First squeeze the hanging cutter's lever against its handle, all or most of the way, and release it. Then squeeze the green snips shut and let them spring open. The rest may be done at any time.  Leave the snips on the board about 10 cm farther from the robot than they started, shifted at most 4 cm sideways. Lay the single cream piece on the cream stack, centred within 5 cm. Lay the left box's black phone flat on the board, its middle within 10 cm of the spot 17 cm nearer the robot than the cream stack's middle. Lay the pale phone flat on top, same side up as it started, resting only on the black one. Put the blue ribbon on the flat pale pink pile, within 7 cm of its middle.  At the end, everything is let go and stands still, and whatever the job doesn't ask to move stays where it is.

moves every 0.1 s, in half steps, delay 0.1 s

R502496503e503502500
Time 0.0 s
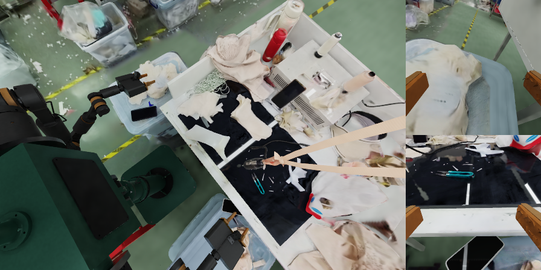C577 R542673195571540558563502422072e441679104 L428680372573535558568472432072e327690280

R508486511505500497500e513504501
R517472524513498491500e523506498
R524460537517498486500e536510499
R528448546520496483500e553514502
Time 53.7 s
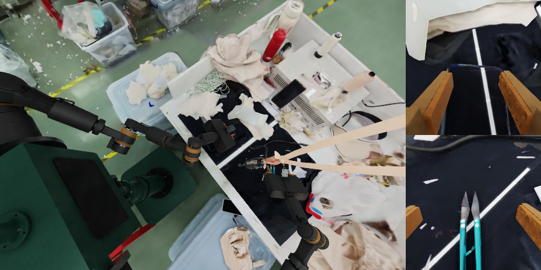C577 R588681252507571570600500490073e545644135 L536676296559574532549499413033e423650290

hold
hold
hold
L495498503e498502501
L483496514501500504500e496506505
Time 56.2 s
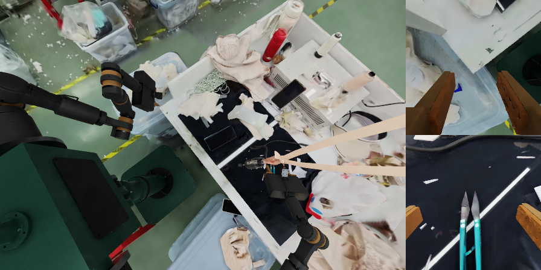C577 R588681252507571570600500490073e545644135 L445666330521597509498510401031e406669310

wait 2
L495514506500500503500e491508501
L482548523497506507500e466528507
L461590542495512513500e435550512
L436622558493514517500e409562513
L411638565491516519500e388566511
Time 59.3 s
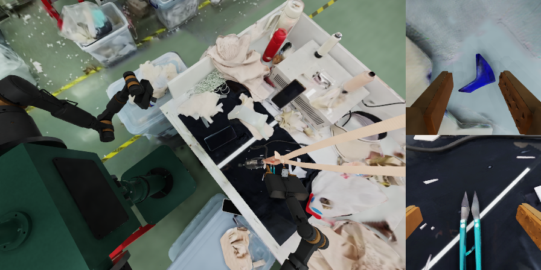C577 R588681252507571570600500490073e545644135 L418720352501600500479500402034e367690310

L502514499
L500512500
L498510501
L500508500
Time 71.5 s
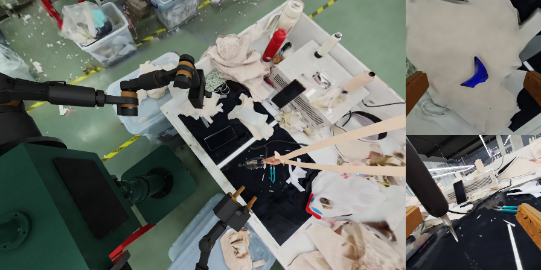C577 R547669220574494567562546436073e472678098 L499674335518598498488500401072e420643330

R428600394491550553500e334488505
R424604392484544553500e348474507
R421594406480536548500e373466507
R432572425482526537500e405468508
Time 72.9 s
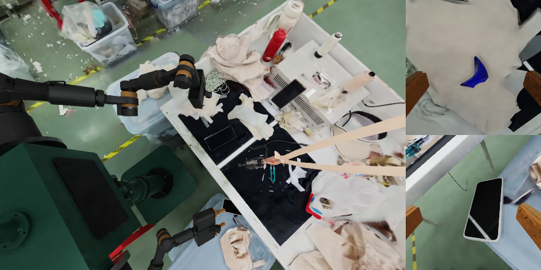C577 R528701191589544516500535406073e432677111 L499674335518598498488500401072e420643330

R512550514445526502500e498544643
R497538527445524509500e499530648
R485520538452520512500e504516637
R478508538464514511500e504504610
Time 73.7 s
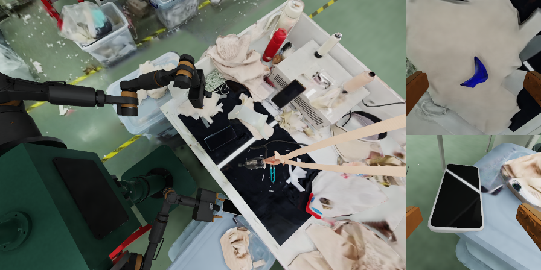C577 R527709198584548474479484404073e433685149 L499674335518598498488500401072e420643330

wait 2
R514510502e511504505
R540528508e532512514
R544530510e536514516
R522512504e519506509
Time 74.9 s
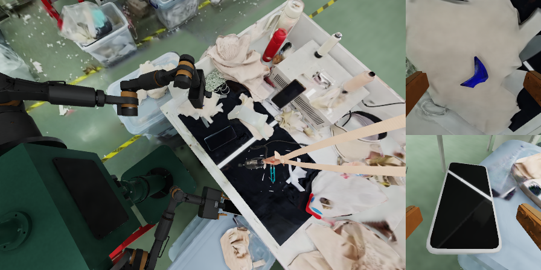C577 R534715200584548474479484404073e438686150 L499674335518598498488500401072e420643330

R502520503
R500518500
R500516500
R500512500
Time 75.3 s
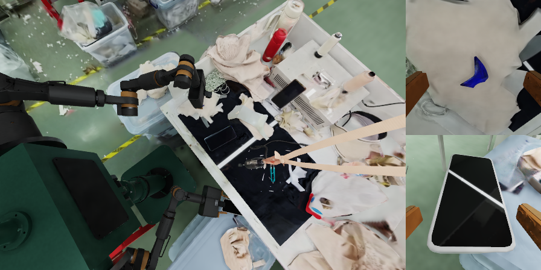C577 R534719201584548474479484404073e439687150 L499674335518598498488500401072e420643330

R500508497
R499506496
R498504494
R498502494
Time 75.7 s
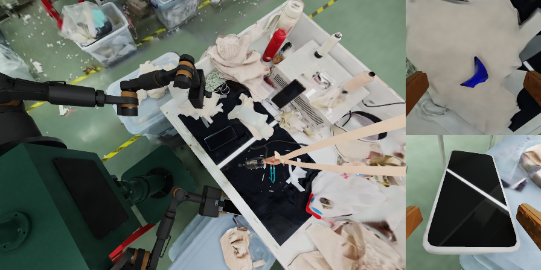C577 R534720200584548474479484404073e439687150 L499674335518598498488500401072e420643330

R498500494
R498500494502500499500
R498502494506500498500
R498504494509500499500
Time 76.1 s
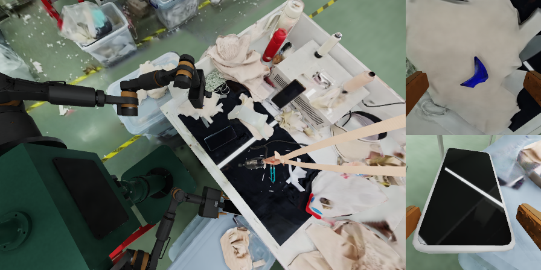C577 R534720199584548475478487403073e438687148 L499674335518598498488500401072e420643330

R499504496509500499500
R500504497509500499500
R500504497509500499500
R500504497508500497500
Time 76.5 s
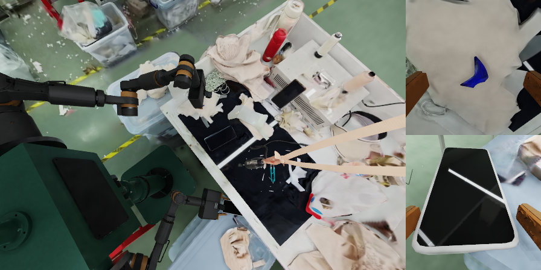C577 R534721198585548478478494403073e437687145 L499674335518598498488500401072e420643330

R499506498508500497500
R499506498509500499500
R499502498504500499460
R500500500502500499460
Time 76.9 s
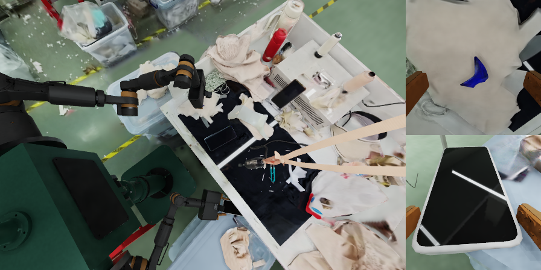C577 R534721198585548480478499402071e437686143 L499674335518598498488500401072e420643330

R500502500502500499460
R500502500501502502460
R500500500501500502460
R497492500
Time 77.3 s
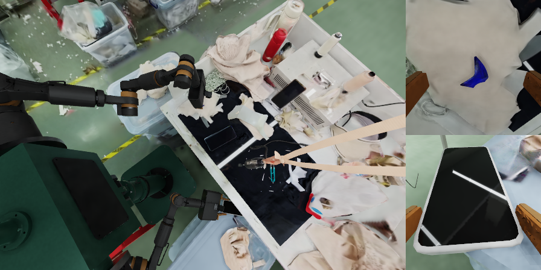C577 R534721198586548481478499402069e437686142 L499674335518598498488500401072e420643330

R496486498
R489484495
R484482494
R488486496
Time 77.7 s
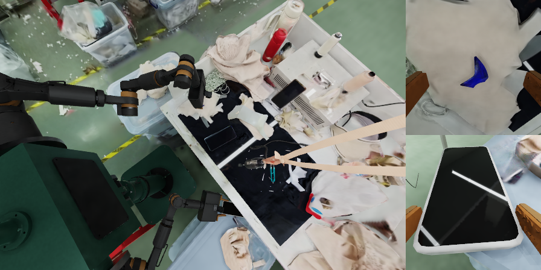C577 R532719196585548481478500402069e435686142 L499674335518598498488500401072e420643330

R492492499
R493496497
R493496497
R493496497
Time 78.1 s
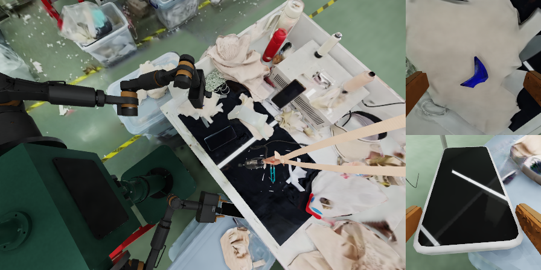C577 R531718196585548481478500402069e434685141 L499674335518598498488500401072e420643330

R493496497
R496496498
R496498498
R496498498
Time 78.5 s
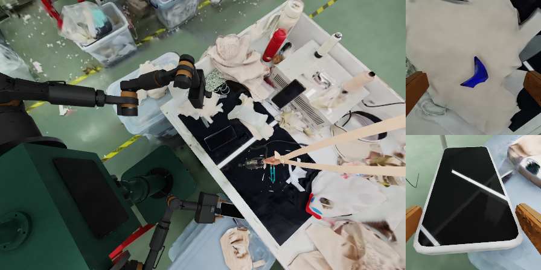C577 R529717195585548481478500402069e433685140 L499674335518598498488500401072e420643330

R494496499
R494496499
R494496499
R495496496
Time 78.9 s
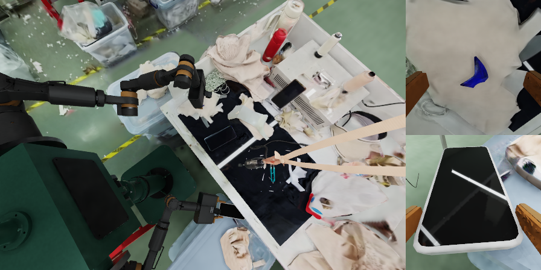C577 R528716195585548481478500402069e432684140 L499674335518598498488500401072e420643330

R496496498
R496496498
R496498498
hold
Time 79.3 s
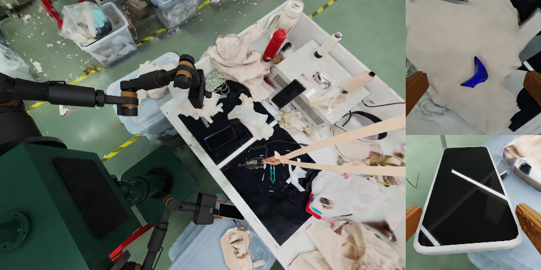C577 R527716195585548481478500402069e431684139 L499674335518598498488500401072e420643330

hold
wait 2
R488498501500496500490
R477494499500490500490
R473494497500488500490
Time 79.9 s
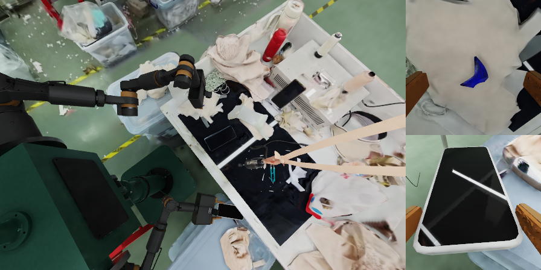C577 R525715195586549483480500402069e430683138 L499674335518598498488500401072e420643330

R480496497500492500490
R480494497500492500490
R477490495500490500490
R475490493498490501490
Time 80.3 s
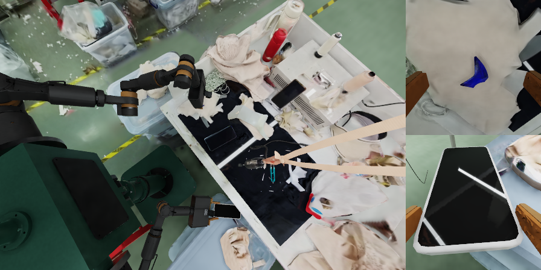C577 R520713194587549490489500401069e426681130 L499674335518598498488500401072e420643330

R474490491498488501490
R475490493500488500490
R477490492500490500490
R487494495
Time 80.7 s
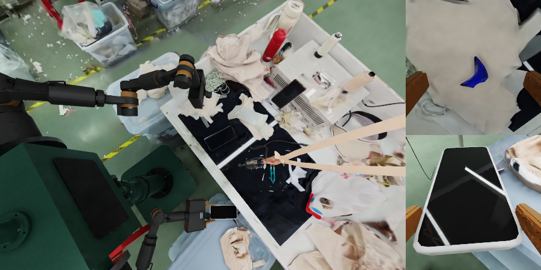C577 R515711193587549498497500400069e424678123 L499674335518598498488500401072e420643330

R487492495499494498490
R481484491500490500490
R480484489500490500490
R480484489500490500490
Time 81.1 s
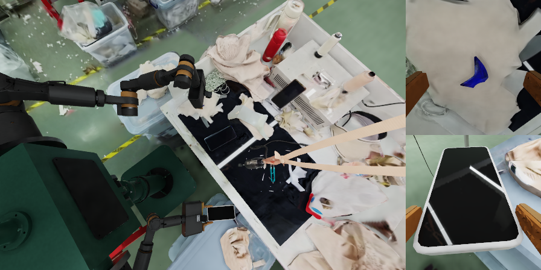C577 R511708191588548503503500400069e422675116 L499674335518598498488500401072e420643330

R479486491500490500490
R479484491500490500490
R480484492498490501490
R487490495498492501490
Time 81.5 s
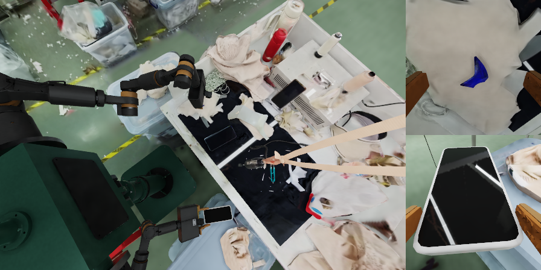C577 R507705190587548509510500401069e421671110 L499674335518598498488500401072e420643330

R489486495500492500490
R488478494500492500490
R487476495500492500490
R488476496500490500490
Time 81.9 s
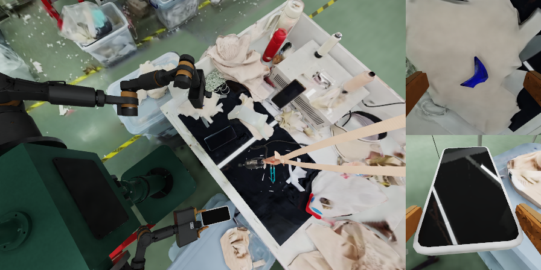C577 R504700189586549515517500401069e421668104 L499674335518598498488500401072e420643330

R488478496500490500490
R488478496500490500490
R488476496500490500490
R492484496
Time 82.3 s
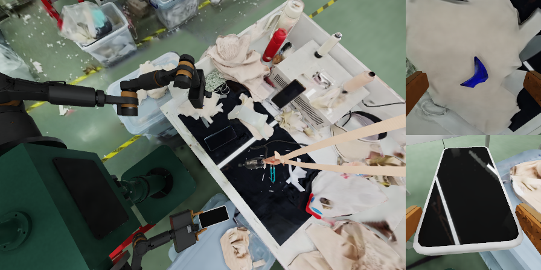C577 R501695188585548522525500403069e421665099 L499674335518598498488500401072e420643330

R500486503500496500490
R504480512500492500490
R505476514500492500490
R504476512500492500490
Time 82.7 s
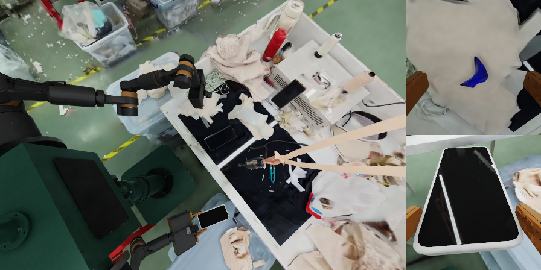C577 R501692190584548525529499404069e421664097 L499674335518598498488500401072e420643330

R504476512500492500490
R506476513500492500490
R506478513500492500490
R503486508
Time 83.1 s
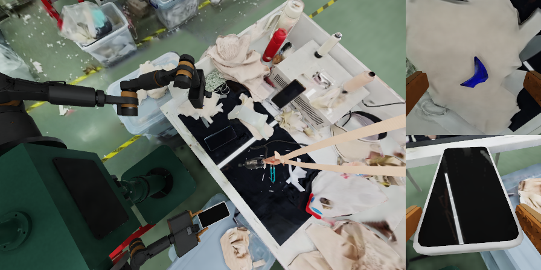C577 R503686193582549531536499407069e422664098 L499674335518598498488500401072e420643330

R505490511500496500490
R511488519500494500490
R514486520500494500490
R513488518500494500490
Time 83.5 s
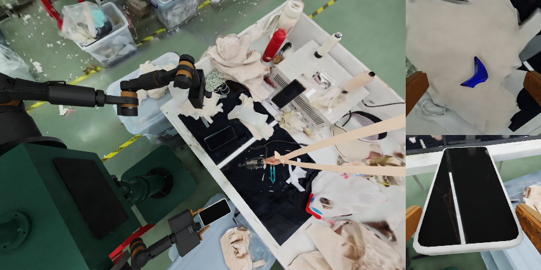C577 R504684196580549534540498408069e423666100 L499674335518598498488500401072e420643330

R512488516503494500490
R509490513
R508490511500496500490
R508492511
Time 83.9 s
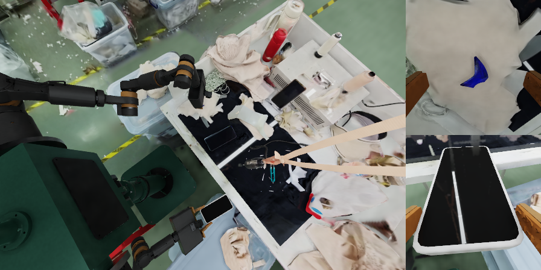C577 R506682199579549538544499410069e424669103 L499674335518598498488500401072e420643330

R507494510
R507494510500498500490
R507496510
R506496508
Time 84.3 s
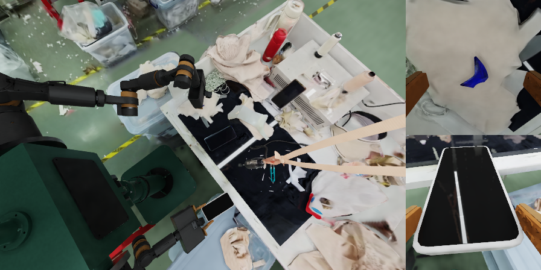C577 R507681202578549539545500411069e424671106 L499674335518598498488500401072e420643330

R506496508500498500490
R505496507
R505496507
R505498507500498500490
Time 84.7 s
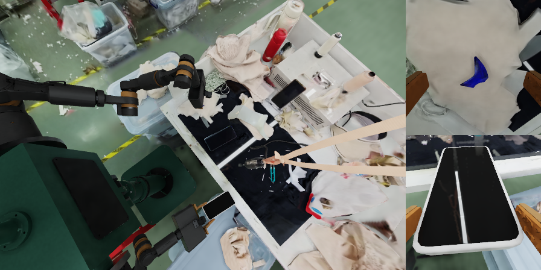C577 R508680203578549540546499411069e425672108 L499674335518598498488500401072e420643330

R503498505
R505498504
R503498505
R503496505
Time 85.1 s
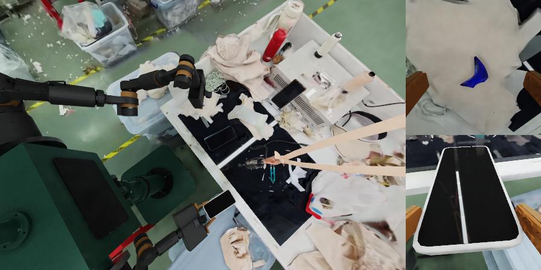C577 R509680204577549540546499411069e425673109 L499674335518598498488500401072e420643330

R503498505
R503498505500498500490
R502498503
R502498503
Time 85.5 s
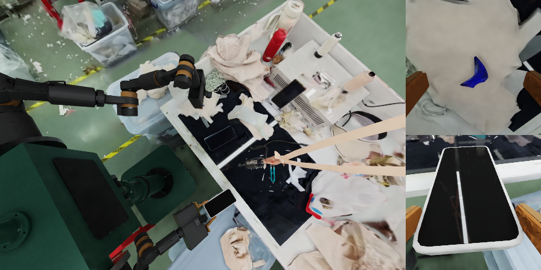C577 R510679205577549541547499412069e426674111 L499674335518598498488500401072e420643330

R503498505
R503498505
R502498503
hold
